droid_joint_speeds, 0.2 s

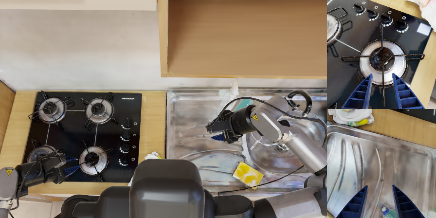R joints -41 -89 27 -115 69 -71 21, 332 -215 192, 5 48 -88, 97 20 16, 39. L joints 42 61 32 -110 -64 -68 -4, 216 362 96, 35 -62 -70, -87 -49 0, 33. Camera 23 -27 1203, 37 1 -93, 1 -100 -1

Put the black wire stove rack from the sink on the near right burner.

done
